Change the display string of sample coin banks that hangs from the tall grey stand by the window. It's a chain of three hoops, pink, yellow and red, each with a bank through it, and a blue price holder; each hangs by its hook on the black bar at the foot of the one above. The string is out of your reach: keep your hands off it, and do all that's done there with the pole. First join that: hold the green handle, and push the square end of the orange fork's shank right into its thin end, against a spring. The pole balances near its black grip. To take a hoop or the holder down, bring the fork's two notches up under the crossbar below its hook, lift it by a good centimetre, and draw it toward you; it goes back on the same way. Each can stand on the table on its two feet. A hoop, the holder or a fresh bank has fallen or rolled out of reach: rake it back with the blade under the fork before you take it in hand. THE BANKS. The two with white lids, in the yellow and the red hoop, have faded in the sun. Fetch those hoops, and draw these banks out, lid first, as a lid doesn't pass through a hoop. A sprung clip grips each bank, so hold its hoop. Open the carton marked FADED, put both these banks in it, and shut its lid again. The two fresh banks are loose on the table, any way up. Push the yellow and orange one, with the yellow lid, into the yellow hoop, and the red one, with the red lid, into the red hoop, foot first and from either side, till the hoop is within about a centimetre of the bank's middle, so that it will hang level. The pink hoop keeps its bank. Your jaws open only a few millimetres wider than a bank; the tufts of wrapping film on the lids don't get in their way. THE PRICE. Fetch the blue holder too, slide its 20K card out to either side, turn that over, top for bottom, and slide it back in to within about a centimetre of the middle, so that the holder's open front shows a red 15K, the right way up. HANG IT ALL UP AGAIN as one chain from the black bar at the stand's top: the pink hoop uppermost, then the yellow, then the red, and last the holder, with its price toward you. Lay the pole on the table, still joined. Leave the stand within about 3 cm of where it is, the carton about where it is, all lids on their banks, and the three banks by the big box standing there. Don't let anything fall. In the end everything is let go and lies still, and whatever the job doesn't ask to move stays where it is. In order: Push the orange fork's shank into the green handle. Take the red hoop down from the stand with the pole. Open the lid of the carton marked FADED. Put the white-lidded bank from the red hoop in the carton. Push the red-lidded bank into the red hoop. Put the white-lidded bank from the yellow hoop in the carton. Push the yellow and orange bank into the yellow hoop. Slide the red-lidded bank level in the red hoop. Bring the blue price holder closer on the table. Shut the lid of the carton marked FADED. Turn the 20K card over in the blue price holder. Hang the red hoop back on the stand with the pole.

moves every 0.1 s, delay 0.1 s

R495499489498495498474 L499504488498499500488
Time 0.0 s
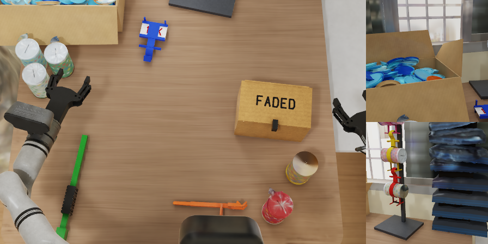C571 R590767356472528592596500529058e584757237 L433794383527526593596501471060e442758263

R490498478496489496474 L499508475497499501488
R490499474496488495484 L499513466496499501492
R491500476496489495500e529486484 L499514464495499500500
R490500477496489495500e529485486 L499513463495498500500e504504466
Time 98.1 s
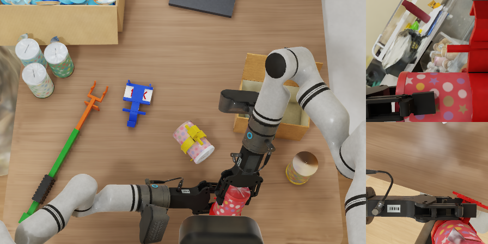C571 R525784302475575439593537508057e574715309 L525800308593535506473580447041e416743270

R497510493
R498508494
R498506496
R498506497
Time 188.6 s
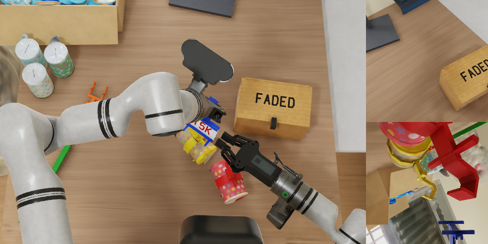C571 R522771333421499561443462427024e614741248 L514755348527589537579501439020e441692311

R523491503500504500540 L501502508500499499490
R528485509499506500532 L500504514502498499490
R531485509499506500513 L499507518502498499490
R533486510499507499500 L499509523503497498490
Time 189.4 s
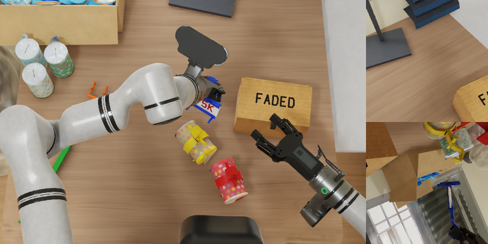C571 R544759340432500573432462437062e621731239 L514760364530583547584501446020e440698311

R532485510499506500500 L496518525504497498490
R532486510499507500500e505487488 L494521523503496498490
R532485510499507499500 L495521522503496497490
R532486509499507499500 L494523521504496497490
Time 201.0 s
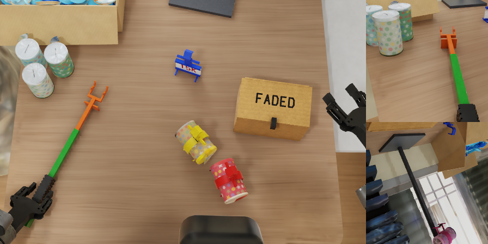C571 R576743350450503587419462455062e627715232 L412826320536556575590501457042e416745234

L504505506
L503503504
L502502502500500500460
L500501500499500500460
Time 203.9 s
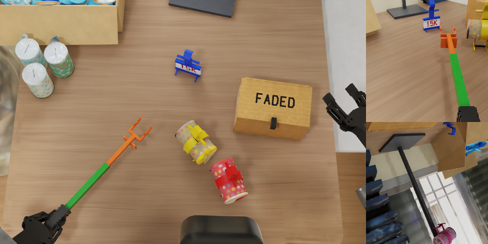C571 R576743350450503587419462455062e627715232 L429808296555558560573501432023e416734214

L515494485500507500490
L521494482500508500490
L520494483500508500490
L516497496500504500490
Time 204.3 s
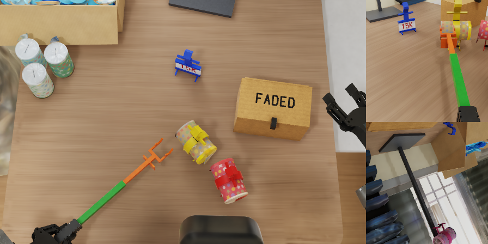C571 R576743350450503587419462455062e627715232 L437807289561559553565500424023e417732211

L515497506
L515497508500501500490
L512498507e506506500
L509498507e506507501
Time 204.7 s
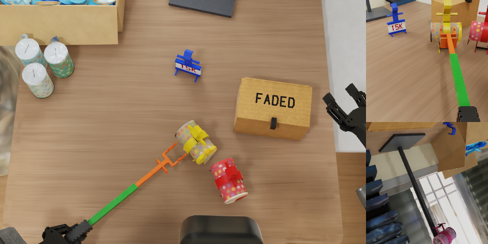C571 R576743350450503587419462455062e627715232 L441806291562560552564500423023e418732210

L508498507
L506498507
L506498506
L507498507
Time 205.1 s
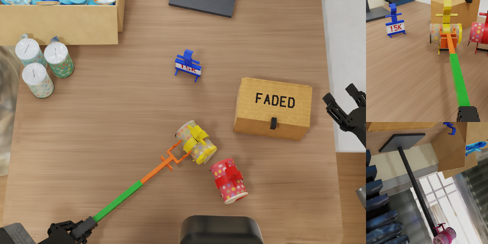C571 R576743350450503587419462455062e627715232 L444806293561559552564500423023e420733210

L506498506
L503498504
L502498502
L502498502
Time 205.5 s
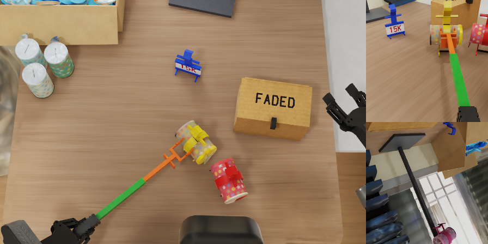C571 R576743350450503587419462455062e627715232 L445806294562559552564500423023e420734210

L501498502
L501498502
L501498502
L501498501
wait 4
L503500504
L506500508500501500490
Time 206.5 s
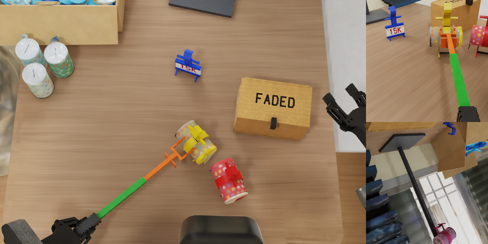C571 R576743350450503587419462455062e627715232 L446806295562559552564500424023e420734211

L508500509
L508500509
L508501507
L508501507
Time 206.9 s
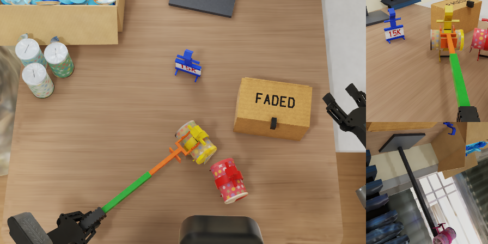C571 R576743350450503587419462455062e627715232 L449805298562559552564500423023e420735212

L506499505
L505498505
L503495502
L501492501
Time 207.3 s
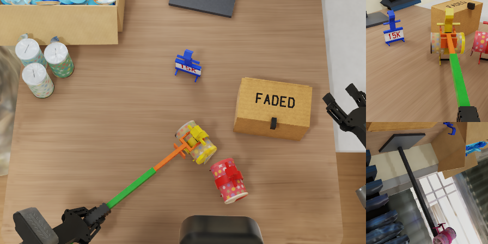C571 R576743350450503587419462455062e627715232 L451804300563558552564500423023e420735212

L499491499
L498490499
L498485499
L498481500
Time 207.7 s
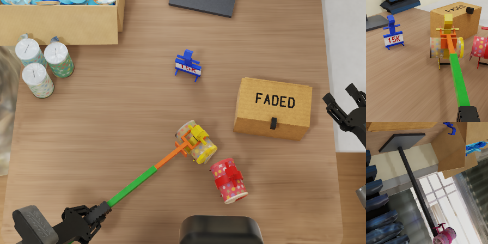C571 R576743350450503587419462455062e627715232 L451798300562559552564500423023e418732211

L502474508
L506470516500499500490
L507472522e492499507
L507478523501499501490e492502510
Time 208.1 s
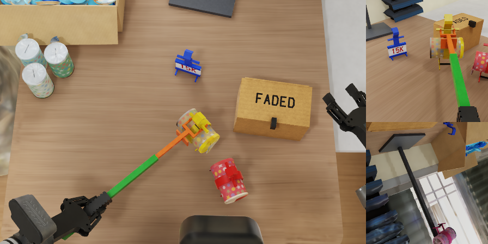C571 R576743350450503587419462455062e627715232 L454787307562558553565499424023e415730212

L508481523
L508482523501499501490
L507483523
L507483523501499501490
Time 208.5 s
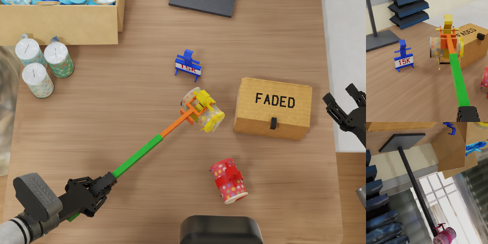C571 R576743350450503587419462455062e627715232 L458780315561558554567499426023e411730218

L506484522
L506484521501499501490
L506484521501498502490
L506485522
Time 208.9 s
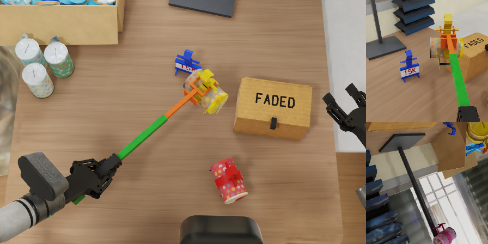C571 R576743350450503587419462455062e627715232 L460774322559559555569498428023e407730224

L506486522502499501490
L506485522502498501490e493502521
L507485522
L506485522502498501490
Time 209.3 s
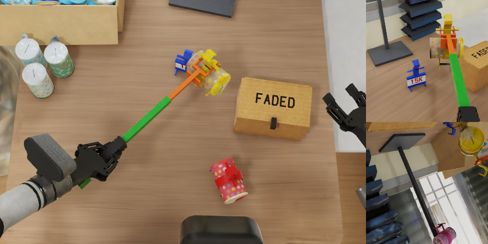C571 R576743350450503587419462455062e627715232 L463769330558559557571499429023e403730232

L506485522501498501490
L506485521502498501490
L506485522502498502490
L507486522501497501490
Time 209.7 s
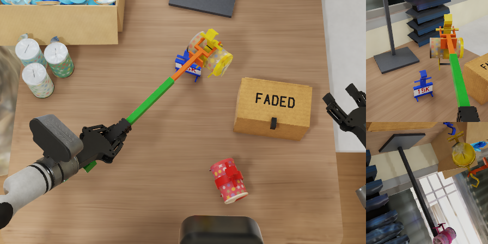C571 R576743350450503587419462455062e627715232 L466763339555559559574498433023e400729244

L507485522502498501490
L508485521502498501490
L507484522502497501490
L507484522502497502490
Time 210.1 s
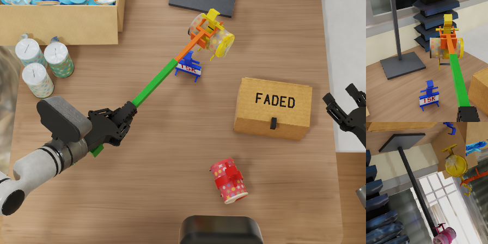C571 R576743350450503587419462455062e627715232 L469759346552559561577498436023e400729253

L508483522502497501490
L509483522502496501490
L509483522502495501490
L510483521502496501490
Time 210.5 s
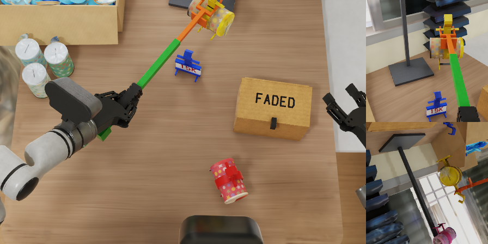C571 R576743350450503587419462455062e627715232 L473754354548560565581499441023e401727265

L511481520502496501490
L510481520502495501490
L511480519503494501490
L512479518502494500490
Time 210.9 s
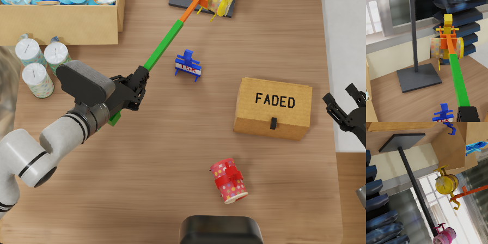C571 R576743350450503587419462455062e627715232 L477748360542560568586499448023e405724278

L514479516502494501490
L513479515502493501490
L513478512503493501490
L514477511503493500490
